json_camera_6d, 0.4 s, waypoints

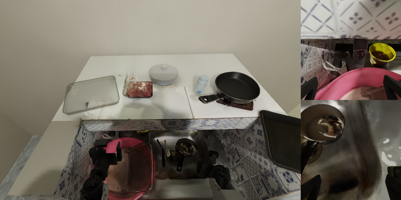R 333 387 787, 15 14 98, 97 16 -17, 89. L -197 215 648, -2 -43 90, 100 -1 2, 89. Base. Camera 1032, 0 -69 -72
{"right": {"position": [0.333, 0.387, 0.787], "rotation": [0.178, -0.978, 0.111, 0.973, 0.158, -0.167], "gripper": 0.089}, "left": {"position": [-0.197, 0.215, 0.648], "rotation": [-0.005, -0.903, -0.430, 1.000, -0.015, 0.020], "gripper": 0.089}, "base": [0.000, 0.000, 0.000]}

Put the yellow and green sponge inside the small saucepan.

{"right": {"position": [0.418, 0.417, 0.727], "rotation": [0.237, -0.968, 0.086, 0.939, 0.205, -0.278], "gripper": 0.090}, "left": {"position": [-0.197, 0.216, 0.649], "rotation": [-0.005, -0.903, -0.430, 1.000, -0.015, 0.020], "gripper": 0.089}, "base": [0.000, 0.000, 0.000]}
